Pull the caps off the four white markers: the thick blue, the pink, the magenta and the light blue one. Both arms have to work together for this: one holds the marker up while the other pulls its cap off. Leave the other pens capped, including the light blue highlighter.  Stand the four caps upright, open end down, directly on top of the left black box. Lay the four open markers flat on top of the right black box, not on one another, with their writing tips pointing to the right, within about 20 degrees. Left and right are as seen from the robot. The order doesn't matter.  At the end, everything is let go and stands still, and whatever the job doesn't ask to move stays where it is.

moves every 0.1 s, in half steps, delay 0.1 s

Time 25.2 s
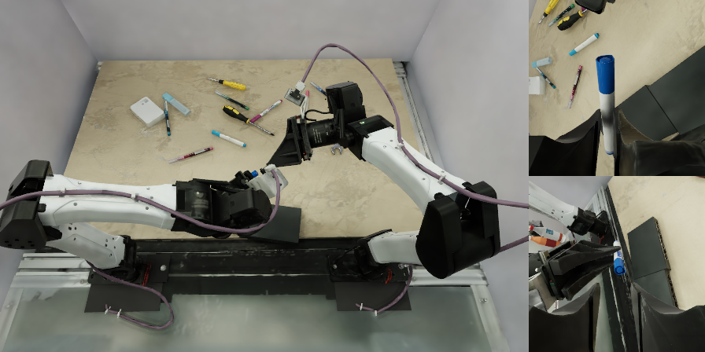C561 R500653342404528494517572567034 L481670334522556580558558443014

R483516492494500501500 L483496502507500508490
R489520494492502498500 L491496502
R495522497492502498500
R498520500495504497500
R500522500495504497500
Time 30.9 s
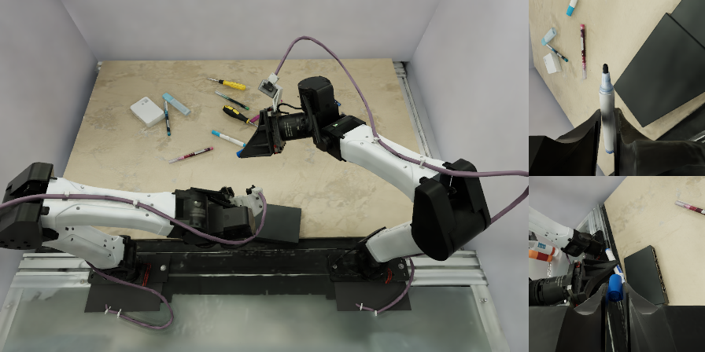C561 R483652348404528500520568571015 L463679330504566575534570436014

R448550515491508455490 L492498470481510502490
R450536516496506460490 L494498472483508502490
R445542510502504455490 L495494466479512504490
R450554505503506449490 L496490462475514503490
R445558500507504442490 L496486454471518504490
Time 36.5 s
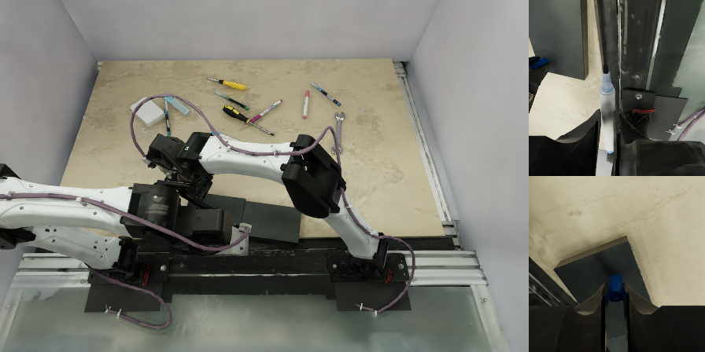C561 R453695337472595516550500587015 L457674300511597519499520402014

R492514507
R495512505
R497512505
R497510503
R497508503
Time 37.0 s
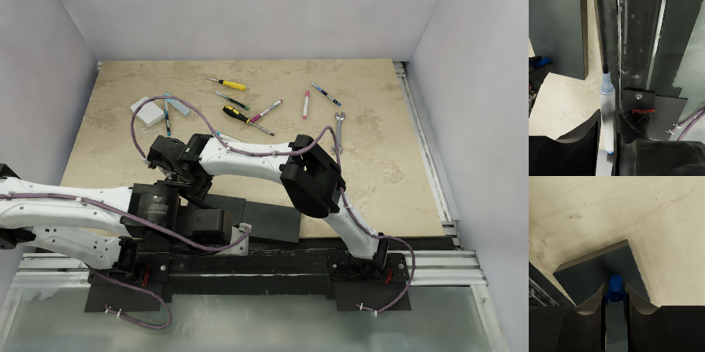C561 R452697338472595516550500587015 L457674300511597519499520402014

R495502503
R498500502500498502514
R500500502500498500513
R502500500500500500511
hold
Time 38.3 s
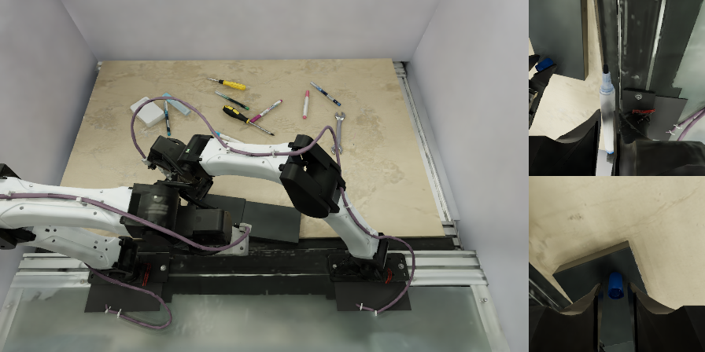C561 R452696338471594516549501587027 L457674300511597519499520402014

R513410517500506500500
R532410532500510498500
R538434531499510496500
R552448542499516496500
R559452550500518498500
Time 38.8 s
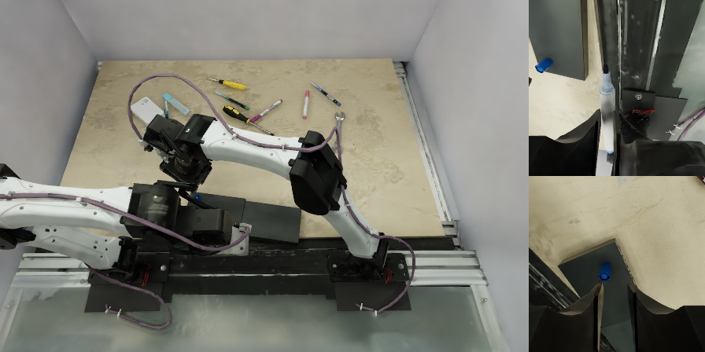C561 R454685344471594517553501585027 L457674300511597519499520402014

R562450561503522503500
R551448546503518505500
R556446545505518505500
R556446545507520508500
R567450551507522508500
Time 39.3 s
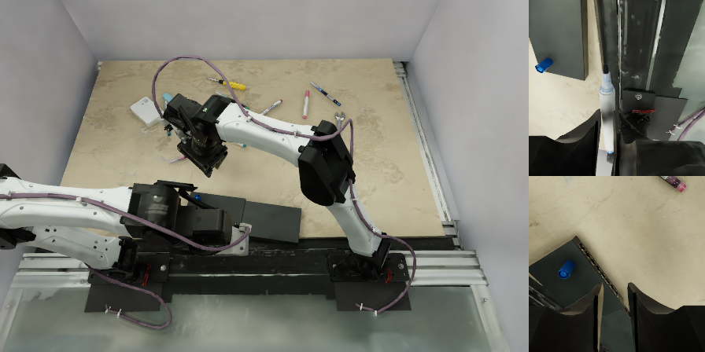C561 R463684354474595520563501578027 L457674300511597519499520402014

R552454542507518508500
R550452552508520510500 L506498499
R551454550510522510500 L512498501
R562458554510524510500 L516496501
R548456543510520508500 L512498503
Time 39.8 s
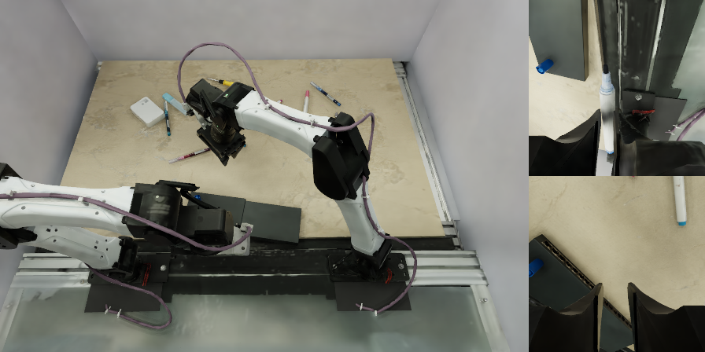C561 R475683364478595523572500570027 L458674300511597519499520402014

R551454546512522511500 L529496506496502501490
R554456544512524511500 L547494510494504501490
R569460548512526509500 L564492514489506502490
R554458543512522509500 L549498509492506500490
R558458543512524509500 L555500512490508500490
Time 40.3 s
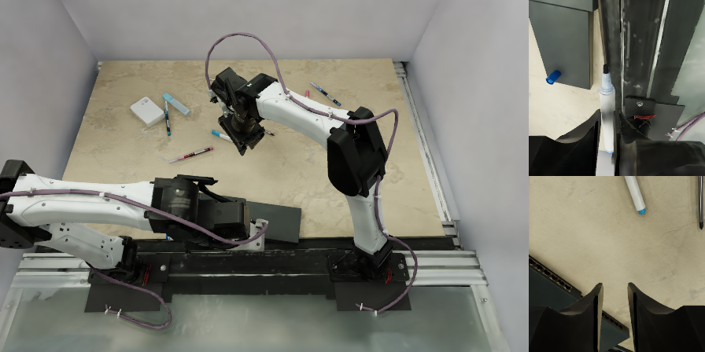C561 R486682371480594526580500561027 L466673302510598518498518402014

R559462539512524509500 L562502516488510499490
R573466541513528507500 L580502526486510499490
R558464533513524507500 L563506520488508499490
R562462534515524507500 L561510521486510497490
R563464532515524507500 L562512524486510497490
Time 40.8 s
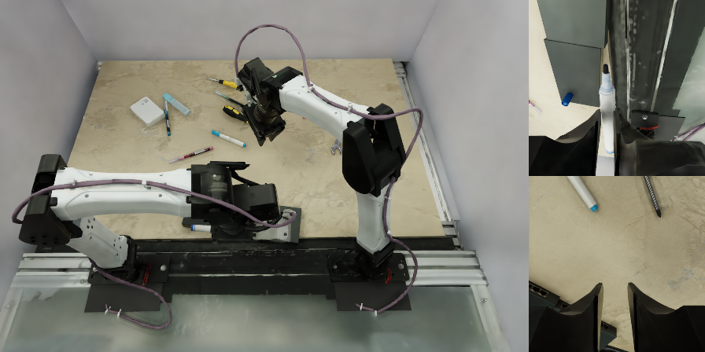C561 R500682379483593531588500548027 L479674307510599513495514401014

R577468533515528505500 L577514533485510495490
R563464530513524505500 L562514526489510495490
R565466529515526505500 L558520527489510495490
R568468525515526505500 L557522531487512495490
R583472522515530505500 L571524542485510493490
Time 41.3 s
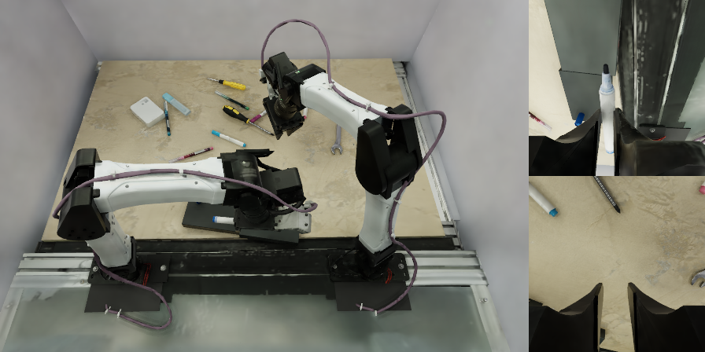C561 R513682383486593535593500537027 L491677313512599507491508401014

R567468521515526505500 L556524535489508495490
R567468521516526503500 L550532531489510495490
R560470517516524503500 L543532528489510494490
R563474512514524503500 L547534531489510494490
R563474512514524503500 L542534532489508494490
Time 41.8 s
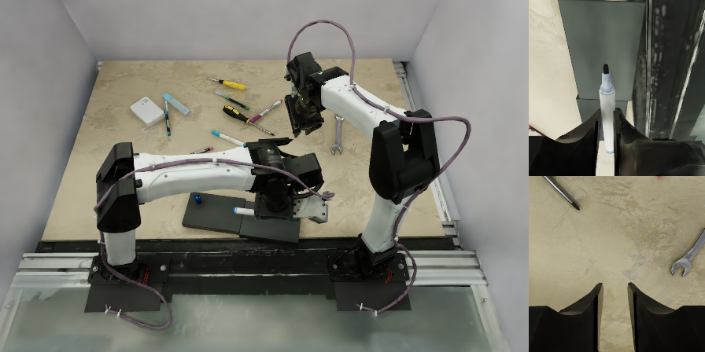C561 R527683385491592538597500523027 L501683321514599503488504401014

R542470513514518503500 L531522519491506494490
R532470511514514503500 L521520509491506494490
R527472508514512503500 L512520503493506494490
R530476504512514501500 L510522502493504494490
R527474506512514501500 L505528503493502496490
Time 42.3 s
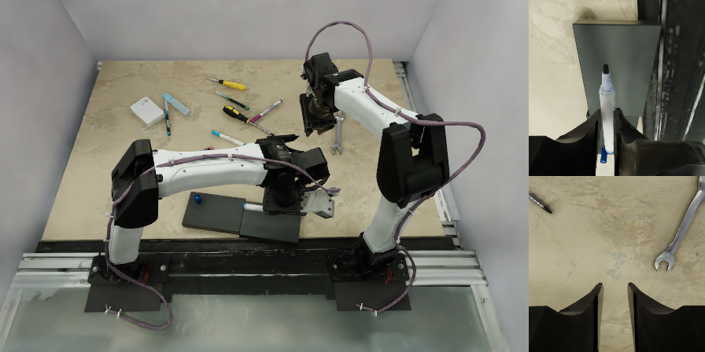C561 R534683385494591540599500516027 L506687324516599501486503401014

R523472507512512501500 L500532500492502500490
R523472507512512503500 L496536499491502502490
R525472506512512501500 L493538496493502503490
R525472506512512501500 L493536496493502503490
R517472506512510501500 L491530496493502503490
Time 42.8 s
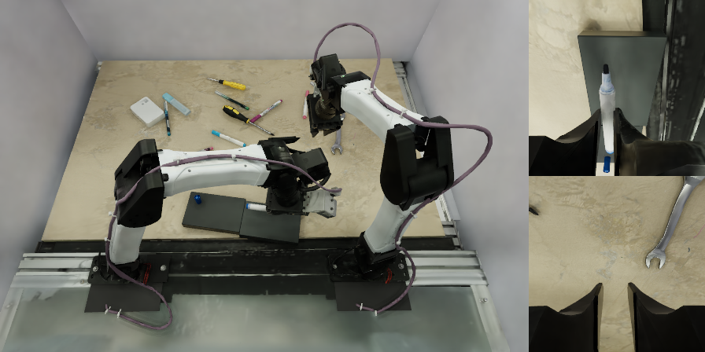C561 R538683385496591541599500511027 L507690325518598501486504401014

R511472506510508500500 L493522496493502503490
R507472506510508500500 L491520496493502503490
R505472505510506502500 L489518495493502503490
R505472505510506502500 L489518495491502502490
R505472505510506500500 L487518495491502502490
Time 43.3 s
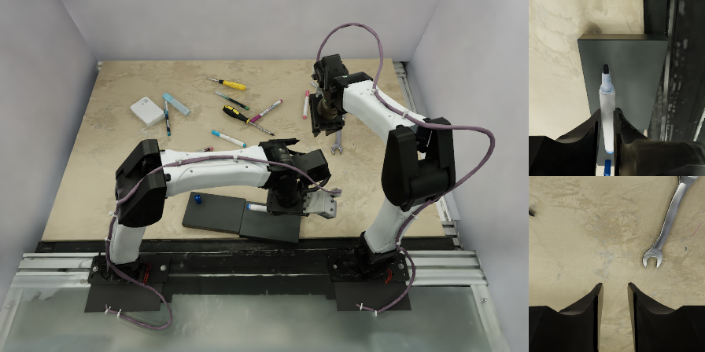C561 R539683385496591542599500510027 L508691325518598501485504401014

R505476505510506500500 L489514495493500503490
R503484505506504499500 L493508496
R501494504 L499502496
hold
hold
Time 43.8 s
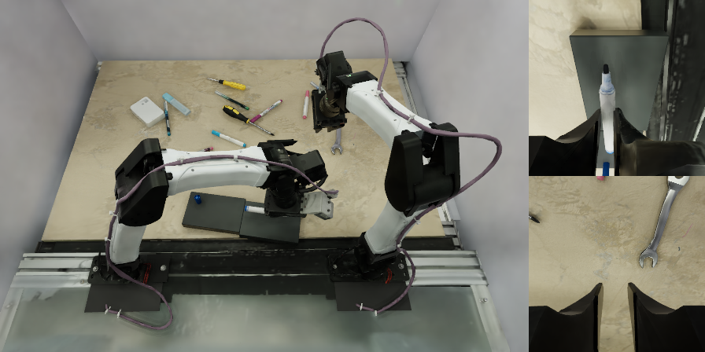C561 R540679386497589546600500508027 L506693325517599498485500401014

R500504500
hold
R498504500
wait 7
L500510500
L500522502
L500530502
L503532503
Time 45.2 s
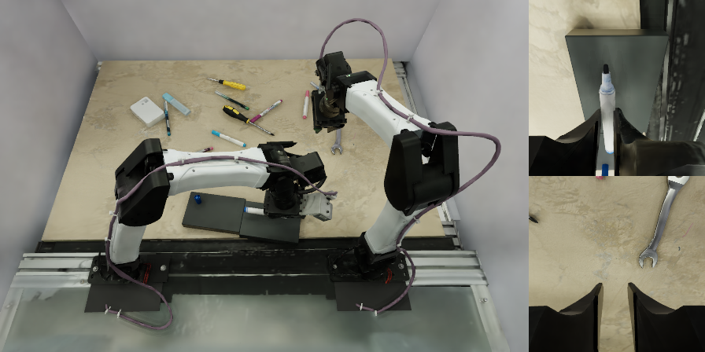C561 R540680386497589546600499507027 L506695325516599497485500401014

L507526504
L507524506
L505522503
L503522503
L503520503
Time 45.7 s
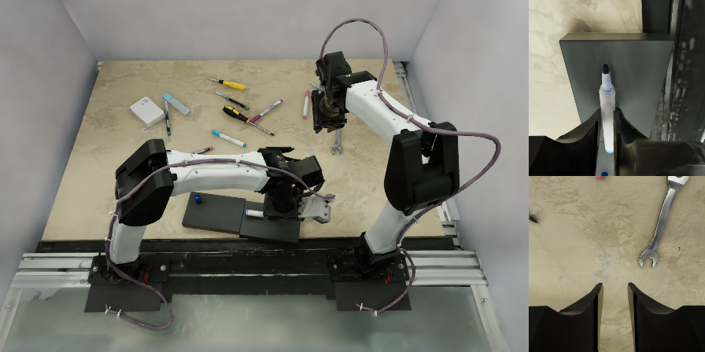C561 R540680386497589546600499507027 L506698325517598498485500401014

L503516503
L503514503
L502512502
L502512502
L500510502
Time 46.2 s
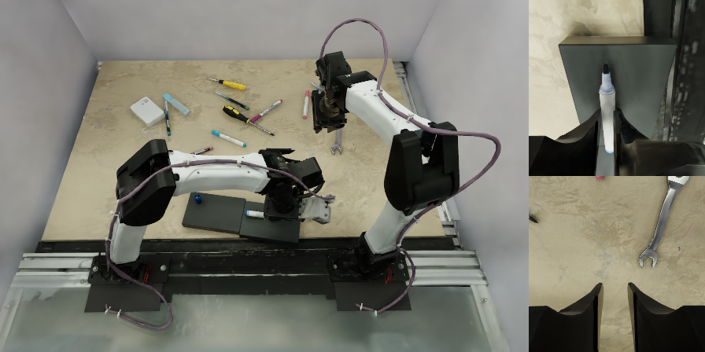C561 R540680386497589546600499507027 L506700325518598498485501401014

L500510502
L500508502
L500508502499500504514
L500506502500500502505
L500504502
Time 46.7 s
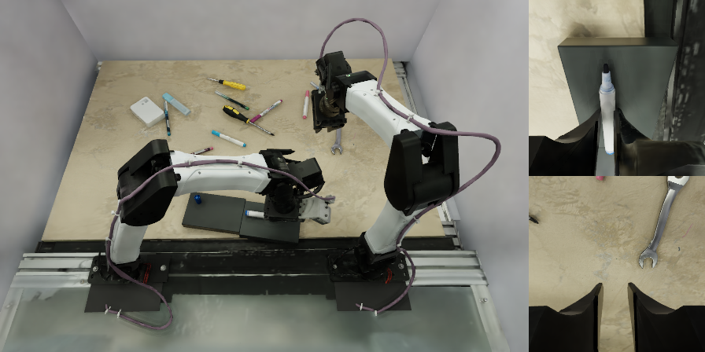C561 R540680386497589546600499507027 L506700325518598498485501401018

L498504500
L500504502
L498504502
L500504502
L500498502
L498490502
L498480502
L498468502
L500450502
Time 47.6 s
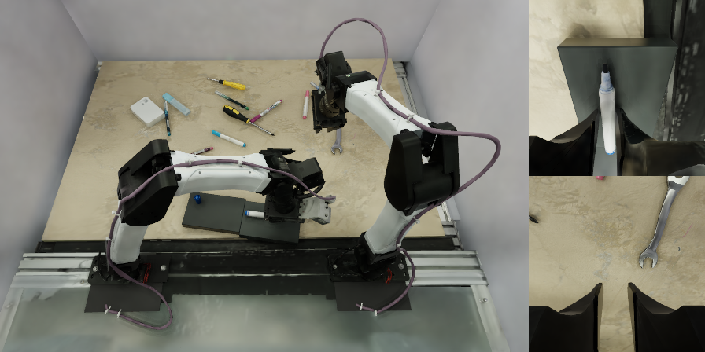C561 R540680386497589546600499507027 L506700325517598497485500401019

L502430502
L503414507501492494500
L498410510502484492500
L491420514501470486514
L491422521500458480514
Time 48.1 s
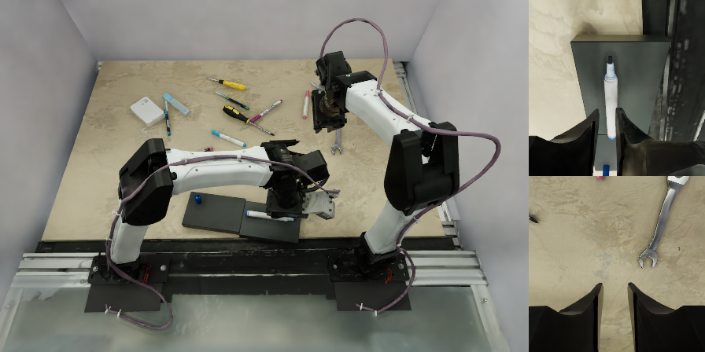C561 R540680386497589546600499507027 L507694325517599497487500401020

L494422525500452471511
L496428526499448467500
L501436525499448465500
L507442522498446463500
L513444523498448461500
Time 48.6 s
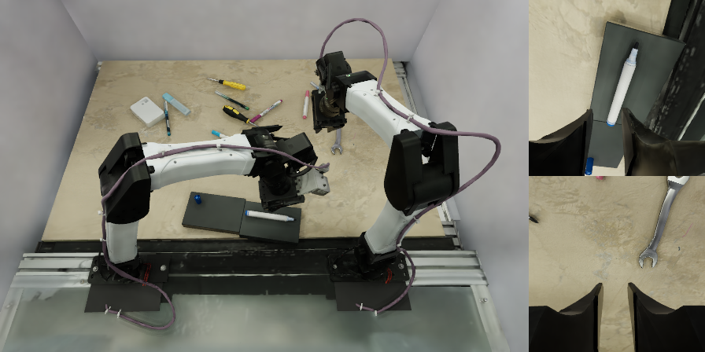C561 R540680386497589546600499507027 L504687330527596503516499401033

L515442524497448458500
L517438526497448456500
L517436526496448454500
L517436526496448454500
L519436527496450452500
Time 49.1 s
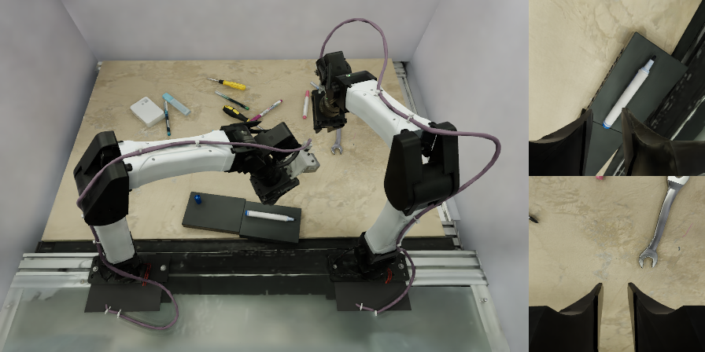C561 R540680386497589546600499507027 L503685335539591511544492410033

L518434529496450452500
L518432529494452452500
R498498510502502500500 L516430530495452450500
R496498518 L516428530495454448500
R492496537502506500500 L512428529493454447500
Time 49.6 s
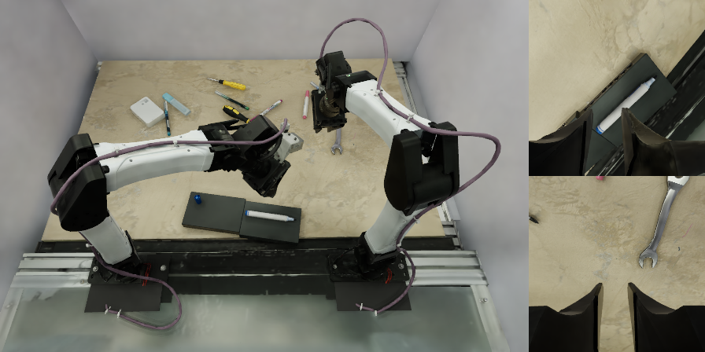C561 R540679387497589546600499507027 L502682339551584520564478427033

R490498553500510500500 L514424530493454445500
R487500569502516500500 L514422530493456445500
R487504577500518500500 L512420529493456445500
R487508579500522498500 L510418529493458445500
R488512583500522498500 L506418528494460443500
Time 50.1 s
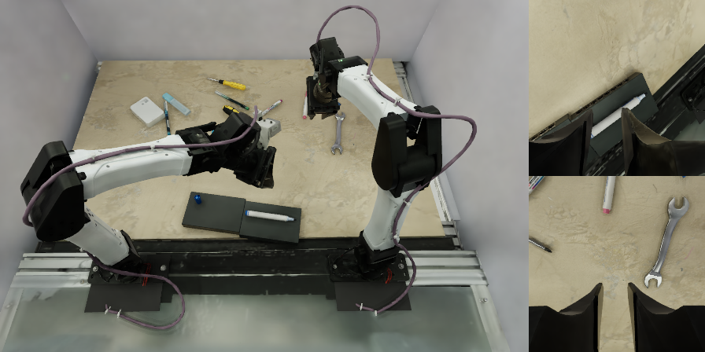C561 R536679401498588548600501502027 L501677343561574530575460448033

R494512554500518498500 L509424523498470452500
R499518553500520498500 L507424522498472452500
R500522549500518498500 L507422522498474452500
R497516551502518498500 L504428519499476457500
R499528543501516496500 L502426519501476459500
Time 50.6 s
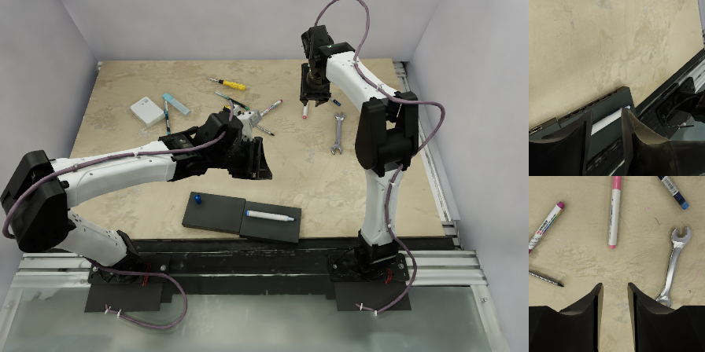C561 R533681413502587549600502493027 L499674346566565537575445463033

R503530531499514496500 L504426517501480459500
R504526529501512496500 L502430517502480462500
R505522526501510496500 L500434516501482466500
R506522518500508498500 L501434515503486468500
R507518514502506498500 L501436513504488470500
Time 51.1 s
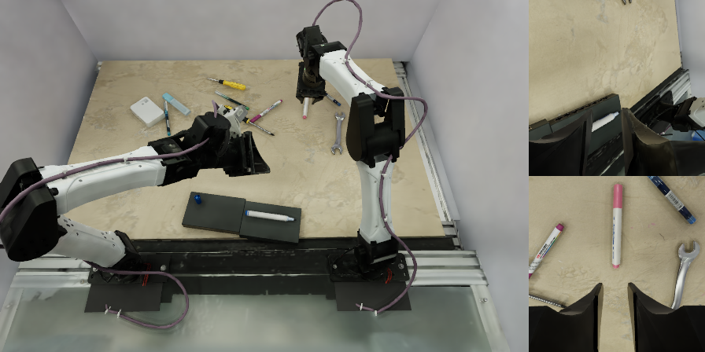C561 R532687420505588548599501488027 L498670348570558542570434474033

R506520510502506498500 L502440511506490473500
R504520511503504497500 L502442509506490473500
R503526513503504497500 L502442509506492473500
R505530513503504497500 L500442510506492475500
R506524511504504499500 L502442509507494477500
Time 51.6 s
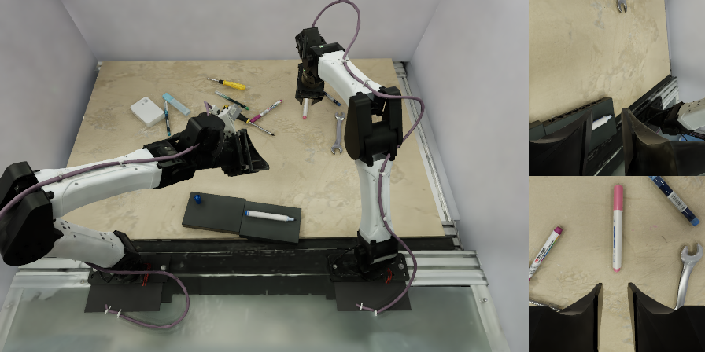C561 R532689420505588547599501487027 L497669348571554545568429479033

R506516510504504499500 L503444507509496479500
R505512507504504499500 L505448503508498481500
R507512504 L503452503510498484500
R507512504 L503452503510498484500
R507512504 L503452503510498484500
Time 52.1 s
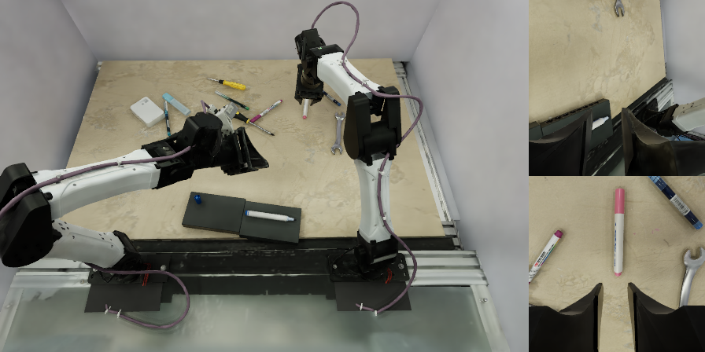C561 R532690421505587548599502487027 L497668349572552546566427480033

R508510502 L503456503509498486500
R505504503 L503468505506498489500
R505500503 L503488503
R503496503
R502496502 L500508500
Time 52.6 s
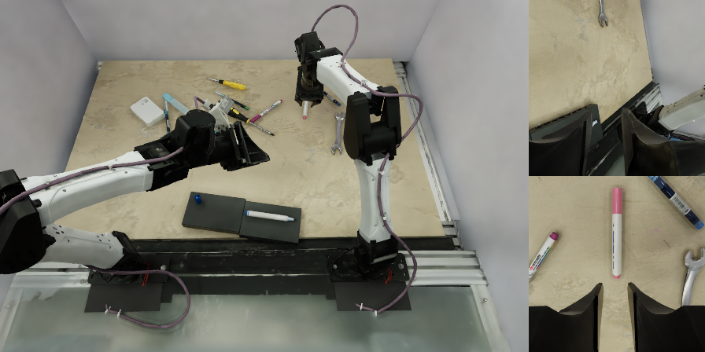C561 R532692421506587549599501486027 L498661350575544549560423477033

L498508500
L498508500
L498506500
L500506500
L500506500
L500506500
L500506500
L500506500
L500506500
L500506500
L498504500
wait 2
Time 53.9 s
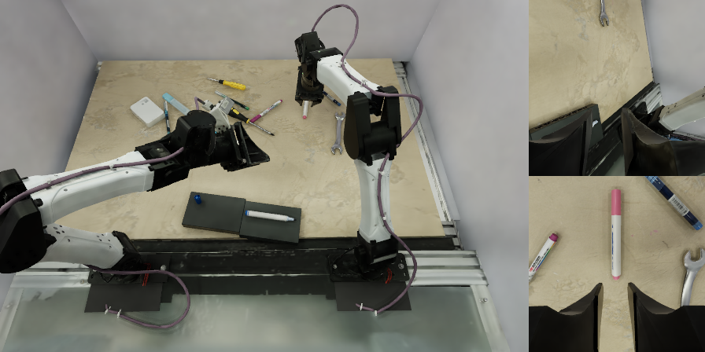C561 R533691422506587549599501485027 L498662350575545549561424478033

hold
R501516504
R502532509
R503548513
R503564515
R502576511
R500578508
R498566508
R498554510
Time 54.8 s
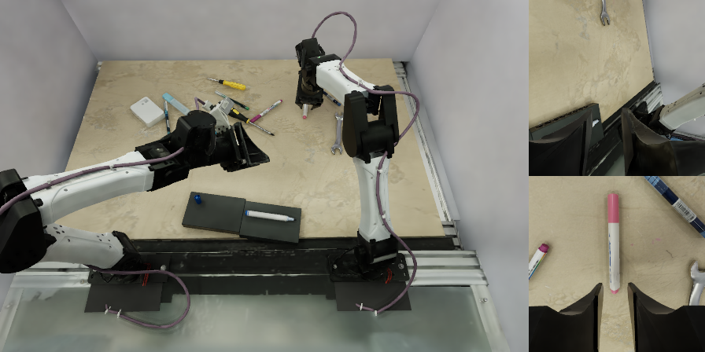C561 R533699424507587549599501484027 L498662349575546548561424478033

R499546506
R499542504
R500540500
R498538498
R499536496
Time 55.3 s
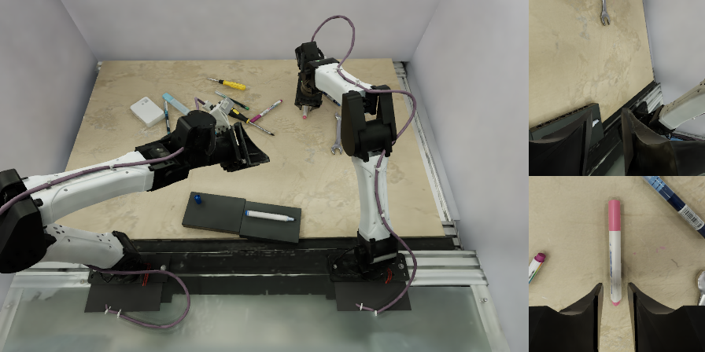C561 R533702426507586550599502484027 L497662349575546548561424478033

R499534494
R499532494495496497500
R500532492495496497500
R500532492495496497500
R500528492
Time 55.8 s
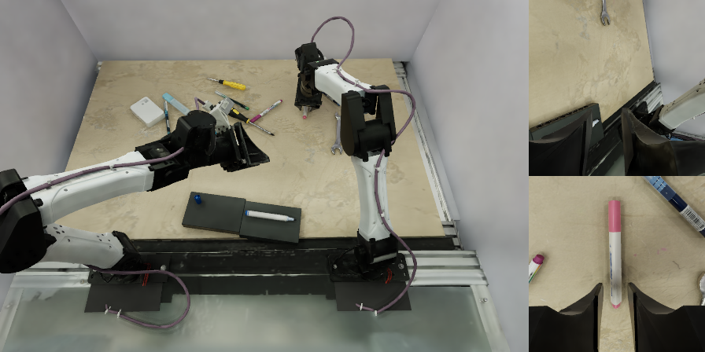C561 R533704426507587550599501484027 L497662349575546548561424478033

R499518496498498500473
R496506499500498500473
R497504497500500500484
R497506495498500500488
R497506495498500500488
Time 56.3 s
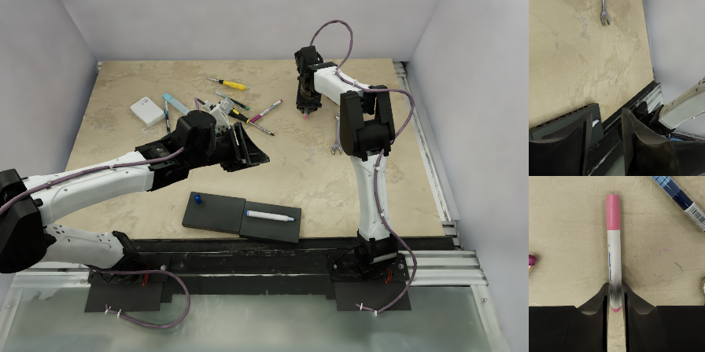C561 R534705426507587549599500485012 L497662349575546548561424478033

R499504496498500500488
R498484498 L502498500
R498464498 L502500502
R497436495500500502490 L510498508500506498500
R495406493 L519498514499512494500
R494402499505500503490 L523498517499512494500
R485386486514500509490 L532494521502516492500
R475378472521500515490 L538482523507520487500
R468360460527500518490 L543470528510524484500
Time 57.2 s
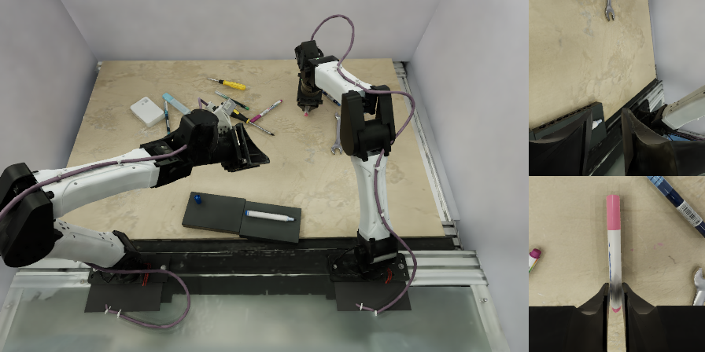C561 R534700422508588546599499485012 L499666351576548543560423479033

R455348462538500525490 L544468534512526482500
R451350463545500530490 L545468536513528480500
R454370459545500530490 L544470534513530480500
R457384454544500532490 L540472533515532479500
R457392452546500535490 L538474533515532479500
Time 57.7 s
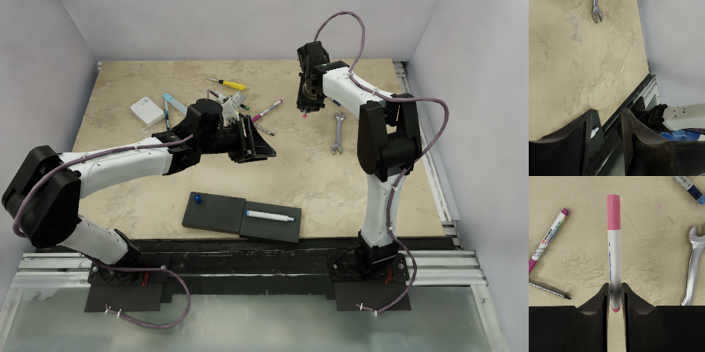C561 R529685409499581558599511487012 L503667357584542535552419473033

R460400450544500534490 L536474530515532479500
R462404449545498536490 L532476532517532479500
R464406447547498539490 L528478531517532479500
R467416444545498538490 L524480530519532480500
R470422440543496538490 L522484529519530480500
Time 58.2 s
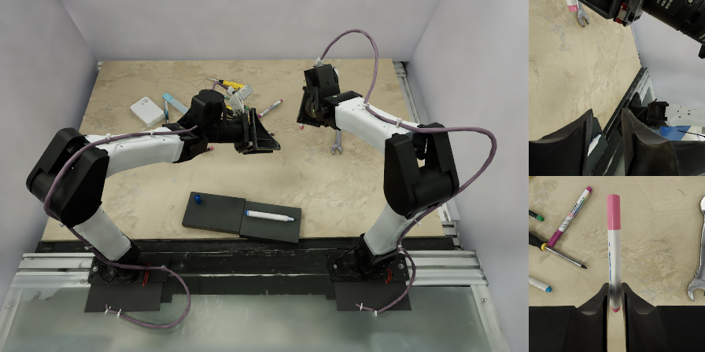C561 R527680393487570570596526491012 L506668363591534524541416465033

R472426443542496540490 L521486527519532480500
R474434439542496540490 L519488527519532480500
R478442440541494540490 L519490527519530480500
R477446446539494537490 L518492522518528481500
R478446458535494534490 L517492518518524483500
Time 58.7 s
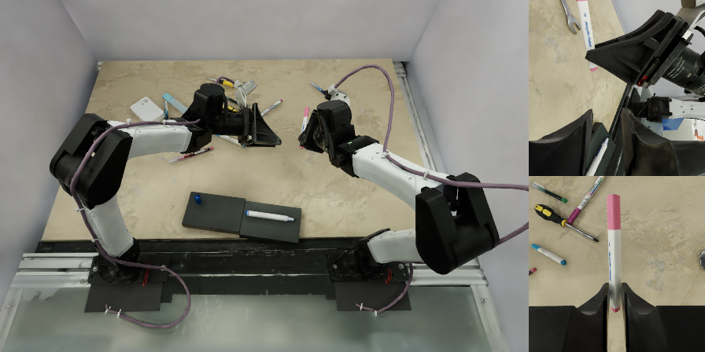C561 R526680376476556579591541499012 L508670368596526513529414458033

R478448469532496532490 L515490516518522485500
R480444487525496526490 L512486511515518487500
R481448492524496524490 L516486510512514490500
R483452492522496521490 L521488509512510492500
R486460487520496521490 L523490509512510492500
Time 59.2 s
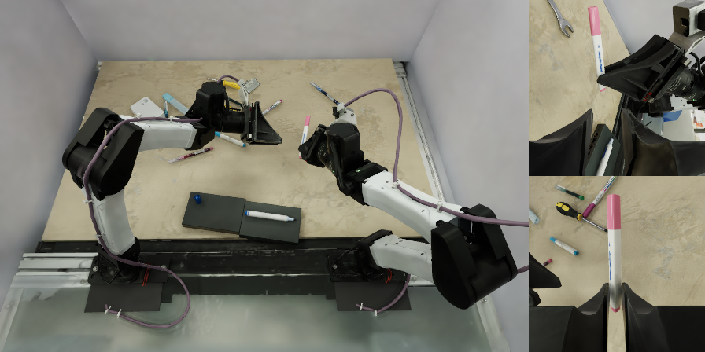C561 R526680370470547583587549504012 L509671370597522508523414454033

R486460489519496518490 L525494507510508494500
R483456492519496518490 L526496504510508494500
R483456494519496518490 L526496502507508495500
R484458490517496518490 L526494504507508495500
R485458493517496518490 L526494504507508495500
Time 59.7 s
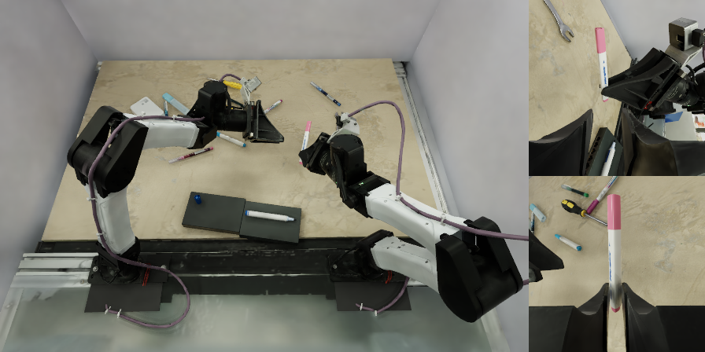C561 R526681367468543584585552506012 L510671371598521508522415452033

R484456499515496516490 L522494503507508495500
R485456503514496513490 L518494502507506495500
R485456505514498513490 L516494501507506495500
R485456505512498511490 L516492501507506495500
R487456505512498511490 L516494501507506495500
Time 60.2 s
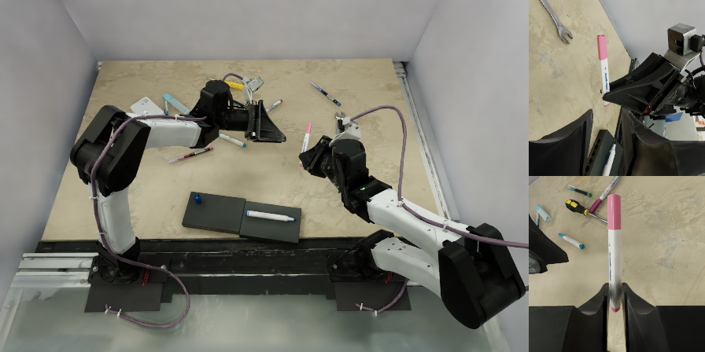C561 R526681365466541585584554508012 L511671372598520508521415451033

R486458507512498511490 L512496501505506497500
R490460508512498511490 L506496499505504497500
R490468508508498508490 L502496498
R493478505505498505490
R495486503
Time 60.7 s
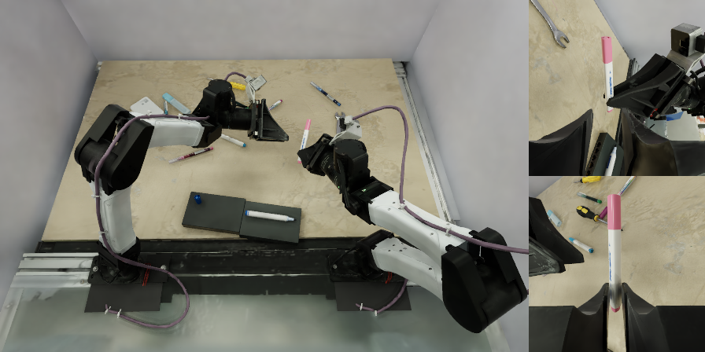C561 R525677366464536586581557510012 L513670372598518506518416449033

R497488503
R497490503
R499492504
R500496502
hold
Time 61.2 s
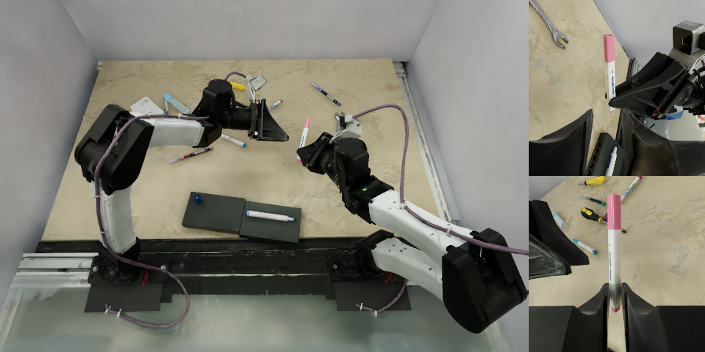C561 R524676366463534586581558511012 L513670372598518506518416449033

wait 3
L518504500
L537508498
L551512499
L555516502
L545514508496494501500
L536508514496492501500
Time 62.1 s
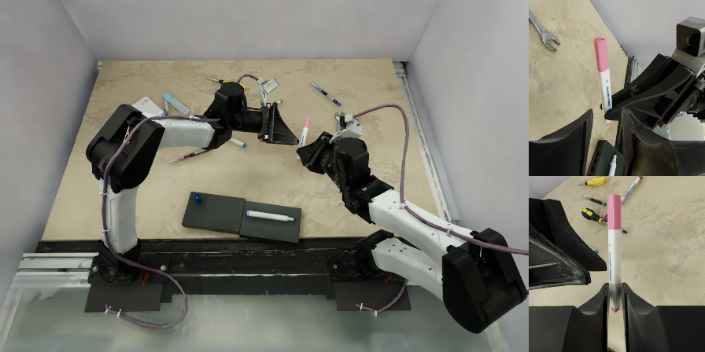C561 R524676366463534586581558512012 L522672369598518502516417447033

L527504516496492501500
L523502515496492501500
L516504512494492501500
L512508509494492501500
L506508510494494501500
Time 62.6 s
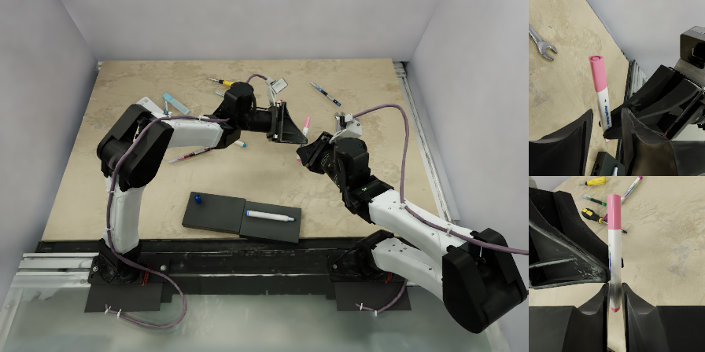C561 R524676366463534586581558512012 L526672370598517503516417446033

L504506511494494501500
L502504511494494501500
L502500511494494501500
L500500510496494501500
L500502508496494501500
